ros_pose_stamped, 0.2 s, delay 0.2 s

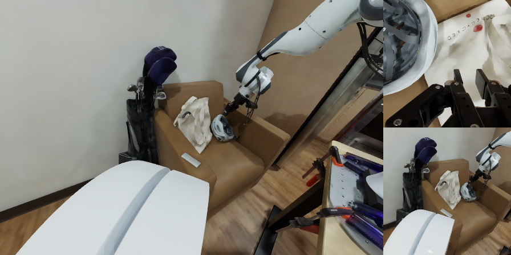R 681 -136 57, 37 25 -89, 6 95 29, 24. Camera 333 600 472, 53 -61 -59, -70 -71 10
pose: {position: {x: 0.6814, y: -0.1359, z: 0.0573}, orientation: {x: 0.055, y: 0.971, z: 0.140, w: 0.185}}
gripper: {position: 0.0240}

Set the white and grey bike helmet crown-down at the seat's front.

pose: {position: {x: 0.7093, y: -0.1856, z: 0.0001}, orientation: {x: 0.254, y: 0.932, z: 0.166, w: 0.197}}
gripper: {position: 0.0246}
